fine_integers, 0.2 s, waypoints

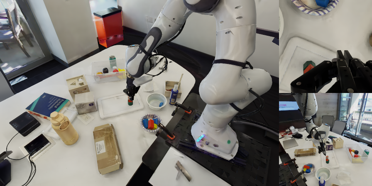R 476 20 171, -12 24 -96, 15 97 22, 8. Camera 34 516 904, 42 -55 -72, -80 -61 0
47557,2025,17098,-1981,-29814,-3455,800

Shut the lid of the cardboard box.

45844,-7282,17291,-5212,-29086,-3058,20
